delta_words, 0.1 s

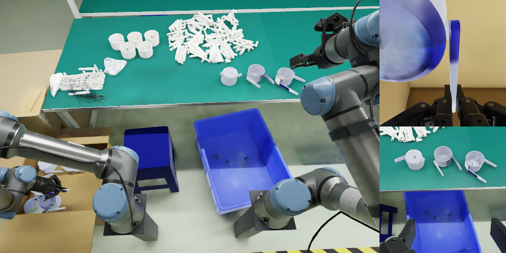R 390 567 581, -1 85 52, 100 0 2, 88. L -697 1249 355, 50 87 3, -6 0 100, 7. Camera 1005, -1 86 52, 100 1 0

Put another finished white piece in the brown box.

R open 1 L down 14 close 7
